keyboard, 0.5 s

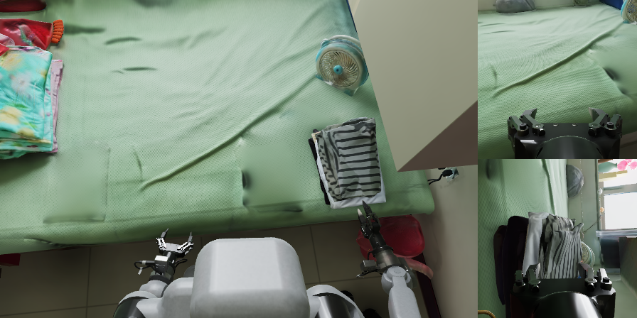R 457 1346 359, -20 24 95, 1 -97 25, 63. L -236 1354 270, 12 58 80, 99 0 -15, 88. Camera 1504, -1 92 38, 100 1 0

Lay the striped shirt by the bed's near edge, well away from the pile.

R> d3 f1 l1 x2
